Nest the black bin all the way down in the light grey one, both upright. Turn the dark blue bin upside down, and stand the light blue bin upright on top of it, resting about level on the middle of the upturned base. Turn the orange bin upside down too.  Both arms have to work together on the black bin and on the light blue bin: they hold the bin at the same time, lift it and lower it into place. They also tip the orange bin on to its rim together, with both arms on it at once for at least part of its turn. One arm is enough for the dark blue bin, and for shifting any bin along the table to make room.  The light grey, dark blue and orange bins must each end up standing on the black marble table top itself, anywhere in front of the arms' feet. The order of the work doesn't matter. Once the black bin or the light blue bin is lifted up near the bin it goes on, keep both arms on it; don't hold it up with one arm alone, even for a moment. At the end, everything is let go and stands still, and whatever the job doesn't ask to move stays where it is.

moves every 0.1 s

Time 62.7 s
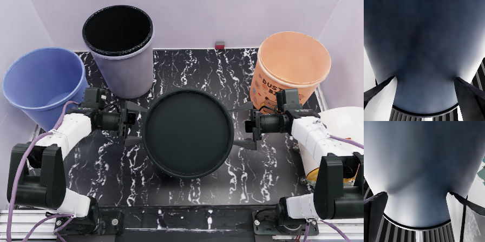C559 R529681353401515506503553415079 L476682354599509497508449586078

R492506502465499497495 L503503501470502502500
R492512502465499496500 L504508500471502502500
R492517502465499496500 L505512500471503502500
R493521502466499495500 L505515499472503501500
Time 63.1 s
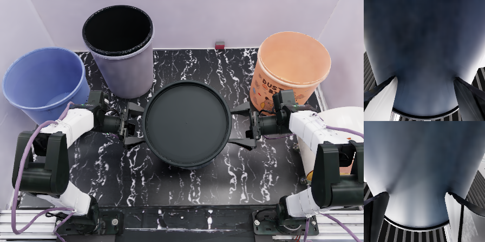C559 R529686355402519503502526403076 L475688356599512495508477597077

R493523502466499494500 L505515498472503501500
R493516500475498495500 L504507497481503499500
R493514498483498496500 L504503496489503499500
R493513496490498497500 L504499496495502499500
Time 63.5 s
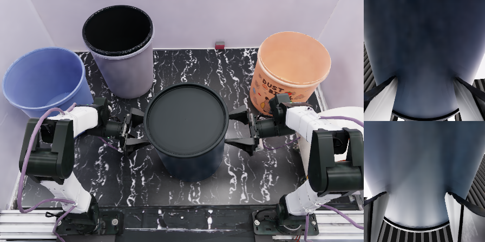C559 R529692356403524499502506400076 L475695357598515492508498600076

R493513496493497498500 L504499496
R492512496493497499500 L505495496500502497500
R492512495493497499500 L505496495499502497507
R492512494495497499500 L505498494498502497500
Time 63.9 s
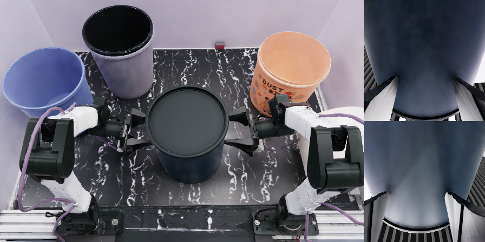C559 R530694357404527499502504400075 L475697357598519493508496600076

R492512493495497499500 L505500493497502496500
R492513493494497500500 L504501493496502496500
R492515492494497499500 L504504493496502497500
R492515492494497499500 L504505492496502498500
